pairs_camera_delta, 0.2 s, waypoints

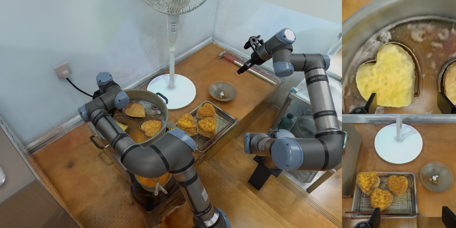R 386 -243 1282, -32 26 91, 72 -56 42, 87. L -311 22 1360, 1 61 79, 44 -72 55, 87. Camera 1390, 0 -63 -78

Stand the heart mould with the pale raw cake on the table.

L: position x=+23 y=-5 z=+53 rotation rx=-2.1 ry=-0.9 rz=-0.7 grip=+1
